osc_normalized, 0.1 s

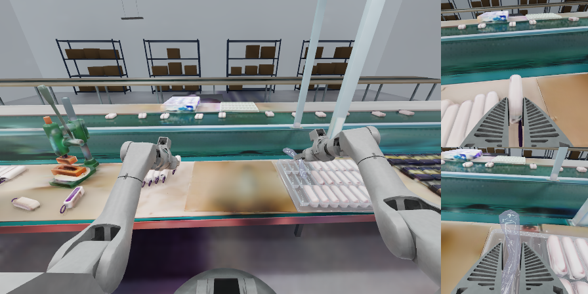R 538 -388 101, 77 6 -64, 9 -100 1, 36. L 526 254 79, 80 -1 -61, -5 -100 -4, 27. Base. Camera -242 23 571, 89 -1 -46, -1 -100 0

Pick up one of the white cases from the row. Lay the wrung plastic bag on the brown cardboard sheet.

[-0.040, 0.162, 0.014, 0.004, -0.001, 0.005, 0.49, -0.028, -0.030, 0.049, 0.038, -0.038, -0.081, 0.65, 0.000, 0.000, 0.000]
